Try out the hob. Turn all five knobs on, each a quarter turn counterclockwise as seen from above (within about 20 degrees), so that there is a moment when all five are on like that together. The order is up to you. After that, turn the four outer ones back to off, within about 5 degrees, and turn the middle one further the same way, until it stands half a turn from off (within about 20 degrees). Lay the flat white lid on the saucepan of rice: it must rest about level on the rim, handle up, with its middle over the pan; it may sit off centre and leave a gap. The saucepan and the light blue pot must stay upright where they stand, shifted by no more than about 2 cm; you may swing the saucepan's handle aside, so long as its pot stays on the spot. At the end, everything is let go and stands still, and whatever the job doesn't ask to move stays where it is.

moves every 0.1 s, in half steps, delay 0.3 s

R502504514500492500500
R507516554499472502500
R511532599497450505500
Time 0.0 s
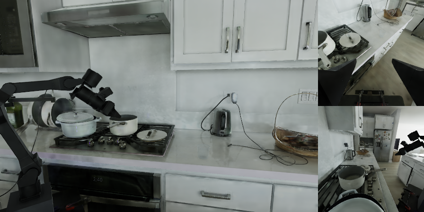C510 R454547461567562540553498415086

R508540624499434502500
R501546627502432499500
R496540609504440499500
R495526570504460499500
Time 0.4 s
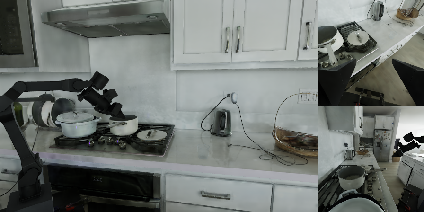C510 R455554480547564560579499439086

R498510530502484499500
R500500506
R500498500
hold
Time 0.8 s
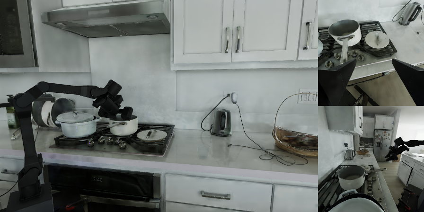C510 R454559492531563571591500459086

hold
R507500509
R524504526503500497500
R548508553509502495500
R569518576512502492500
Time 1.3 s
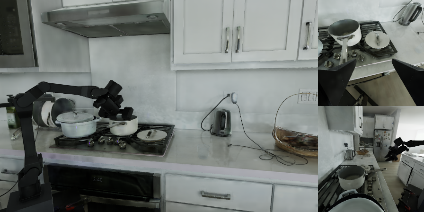C510 R455559493532563571591500459086

R581528596516504491500
R587540608520504490500
R582550614522504490500
R573560612522502490500
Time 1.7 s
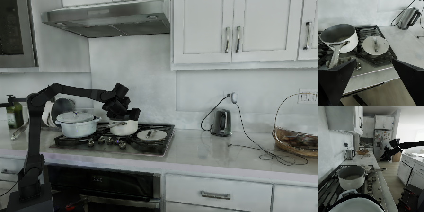C510 R467563506536556575591499458086

R560564603520502490500
R546564591519502493500
R534558576517500493500
R522548556515500496500
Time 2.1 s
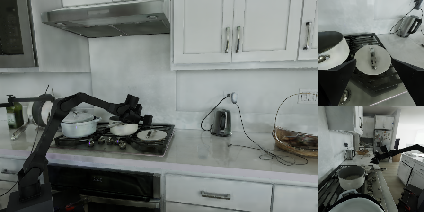C510 R482576528541542581589500455086

R511528532510500497500
R505510511
R501500504
hold
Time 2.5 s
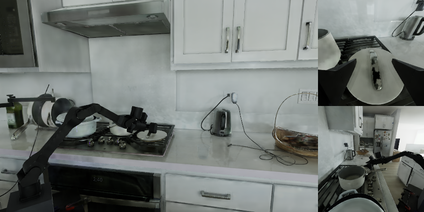C510 R487587540542533584589502455086

hold
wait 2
R505506509500498500470
R511512518500498500470
R511516518500498500483
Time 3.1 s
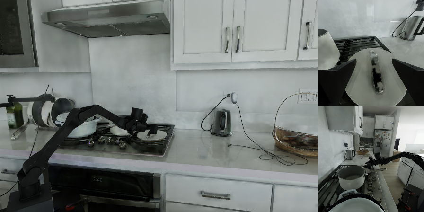C510 R487587540542533584589501455086

R509516518
R512514520500496500500
R510514520
R510514520
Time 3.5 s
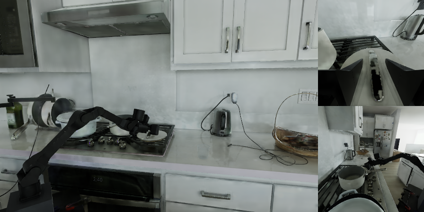C510 R490590544542533585590501456057

R512518520500496500500
R508512514
R502504506499498498460
R501502502499500498460
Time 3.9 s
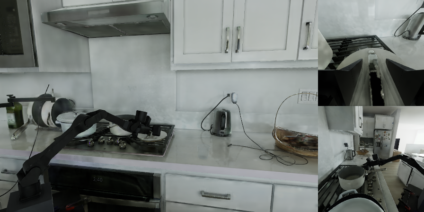C510 R492593547540533586590501457056

R500502500500500500460
R500498500500500500478
R500500500500500500480
R502500499500500500480
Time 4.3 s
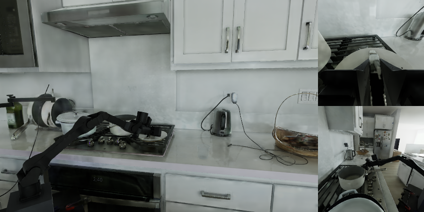C510 R492594548539532586591501459020

R500488500500500500480
R498474501
R499476498
R500470500
R500462500
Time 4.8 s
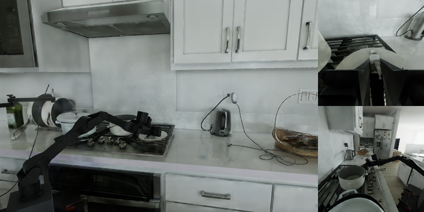C510 R492594548539534586591501459020

R500458500
R498458501
R498458501
R498468501
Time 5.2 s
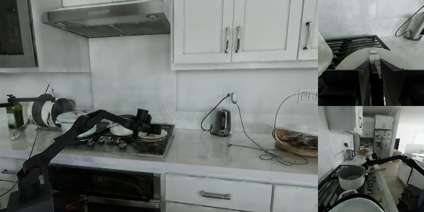C510 R492589547539534585591501458020

R498468499
R497464497
R497460497
R498458499
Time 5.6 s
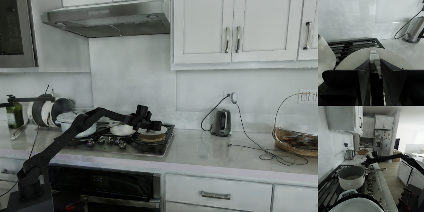C510 R492584547539534585591501458020

R498458499
R497458497
R499460496
R498462499
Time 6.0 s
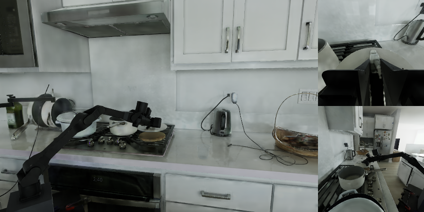C510 R492578546539534585591501458020

R497464497
R495462495
R496460493
R496460493
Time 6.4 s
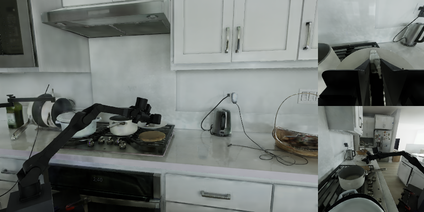C510 R492573546539534585591501458020

R496460493
R496460495
R496460495
R496460493
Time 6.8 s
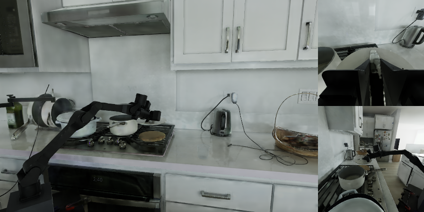C510 R491567544539534585591501458020

R497472497
R498484501
R498490501
R498492501
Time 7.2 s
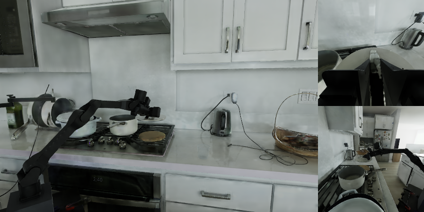C510 R491561543539534586591501458020

R498492501
R498488501
R498492501
R498494501
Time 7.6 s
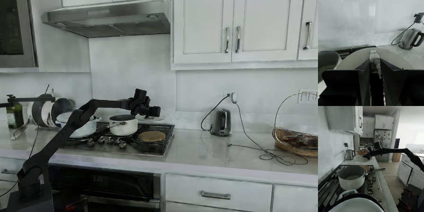C510 R491561543539534586591501458020

hold
hold
hold
R482502518
